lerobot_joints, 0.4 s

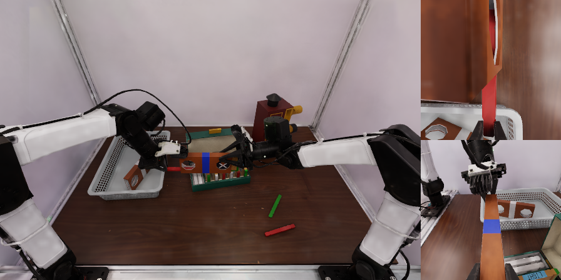R joints 34 100 58 23 -55 -15, 294 -33 204, -1 98 -19, 100 0 -2, 21. L joints -34 95 81 -58 10 56, 291 166 157, 15 -31 -94, -99 0 -16, 12. Camera -176 10 659, 77 0 -63, 0 -100 0
{"right_j1.pos": 34.3, "right_j2.pos": 100.4, "right_j3.pos": 57.8, "right_j4.pos": 23.2, "right_j5.pos": -54.7, "right_j6.pos": -14.9, "right_grip.pos": 22, "left_j1.pos": -34.2, "left_j2.pos": 95.3, "left_j3.pos": 81.4, "left_j4.pos": -57.8, "left_j5.pos": 9.7, "left_j6.pos": 55.9, "left_grip.pos": 12}

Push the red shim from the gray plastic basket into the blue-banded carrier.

{"right_j1.pos": 34.5, "right_j2.pos": 100.3, "right_j3.pos": 57.7, "right_j4.pos": 24.0, "right_j5.pos": -54.6, "right_j6.pos": -15.0, "right_grip.pos": 0, "left_j1.pos": -36.1, "left_j2.pos": 97.2, "left_j3.pos": 83.2, "left_j4.pos": -57.3, "left_j5.pos": 9.0, "left_j6.pos": 54.1, "left_grip.pos": 0}
